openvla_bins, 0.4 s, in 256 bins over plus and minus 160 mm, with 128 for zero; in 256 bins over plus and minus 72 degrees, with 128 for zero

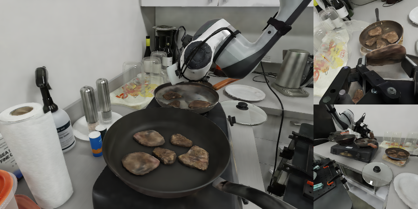R 148 -122 777, 14 -1 99, 89 44 -12, 69. Camera 481, 1 -88 -48

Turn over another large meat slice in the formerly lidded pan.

127 135 136 127 122 81 85
